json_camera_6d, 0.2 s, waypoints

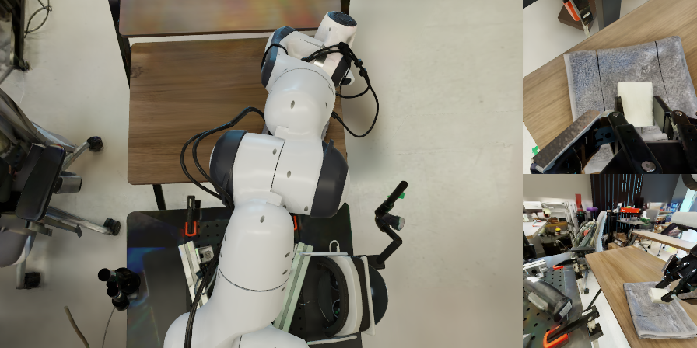R 102 -136 1292, -22 61 76, -86 -48 14, 37. Camera 1297, -1 -25 -97
{"arm": {"position": [0.102, -0.136, 1.292], "rotation": [-0.453, 0.631, -0.629, -0.865, -0.482, 0.139], "gripper": 0.037}}

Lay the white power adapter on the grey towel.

{"arm": {"position": [0.099, -0.137, 1.293], "rotation": [-0.453, 0.628, -0.633, -0.863, -0.486, 0.135], "gripper": 0.000}}
